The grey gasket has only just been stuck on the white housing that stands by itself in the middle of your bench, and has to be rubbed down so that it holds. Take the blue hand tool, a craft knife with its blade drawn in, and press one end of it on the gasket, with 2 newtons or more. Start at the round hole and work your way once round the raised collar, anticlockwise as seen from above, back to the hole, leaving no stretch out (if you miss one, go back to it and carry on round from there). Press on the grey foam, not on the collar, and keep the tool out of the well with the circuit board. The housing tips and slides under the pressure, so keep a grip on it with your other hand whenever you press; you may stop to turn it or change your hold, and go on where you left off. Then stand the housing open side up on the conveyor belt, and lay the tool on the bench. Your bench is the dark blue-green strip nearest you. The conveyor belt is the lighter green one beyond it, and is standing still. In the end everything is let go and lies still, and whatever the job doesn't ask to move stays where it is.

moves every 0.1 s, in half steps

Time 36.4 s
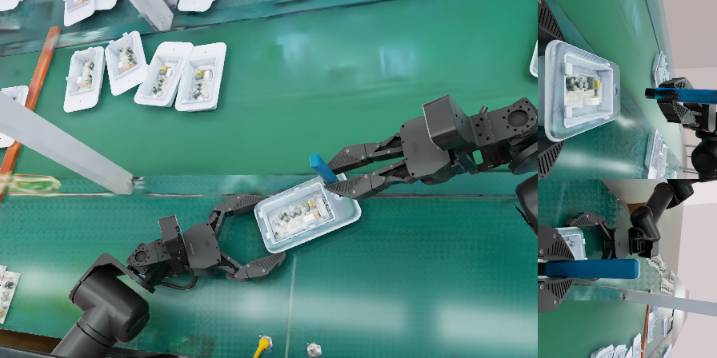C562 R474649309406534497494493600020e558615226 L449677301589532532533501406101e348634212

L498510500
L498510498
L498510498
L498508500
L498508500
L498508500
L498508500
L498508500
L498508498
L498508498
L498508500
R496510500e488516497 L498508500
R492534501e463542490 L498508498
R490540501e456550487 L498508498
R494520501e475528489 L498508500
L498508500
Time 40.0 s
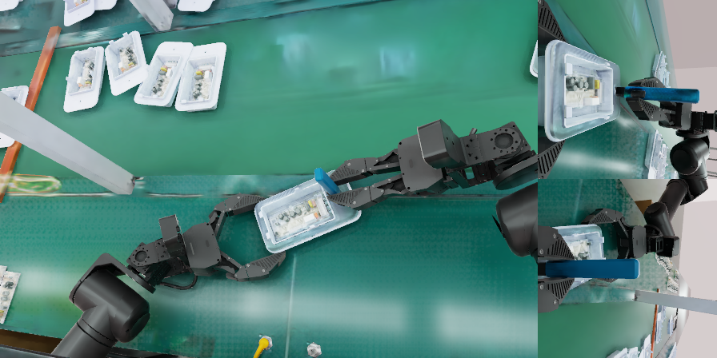C562 R473662309406534498495493600020e549624226 L449677301589531532533501406101e348634212

R497508506 L498508498
R497506510 L498508498
R499506512 L498508500
R499506512 L498508498
R499506512 L498508498
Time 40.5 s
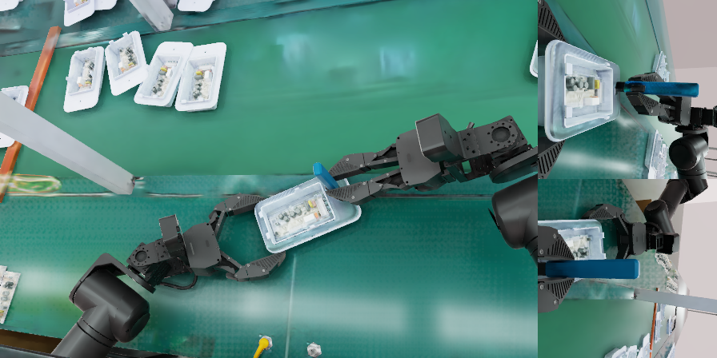C562 R473662311406534498495493600020e547624228 L449677301589531532533501406101e348634212

R501506512 L498508500
R501506512 L498508498
R501506512 L498508498
R499506512 L498508498
R500504514 L498508498
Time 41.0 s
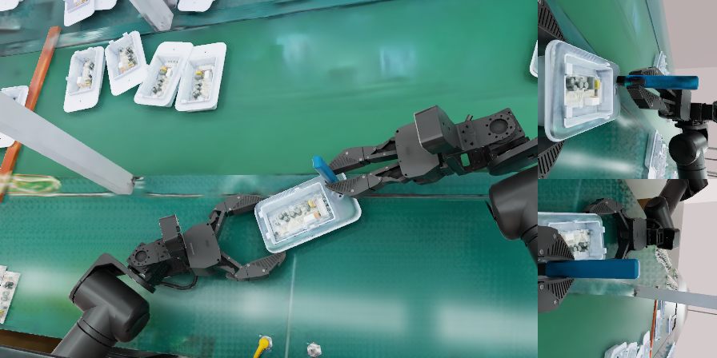C562 R472662314406534498495493600020e546625231 L449677301589531532533501406101e348634212

R500504514 L498508498
R499504512 L498508498
R499504512 L498508498
R499504512 L498508498
R499504512 L498508498
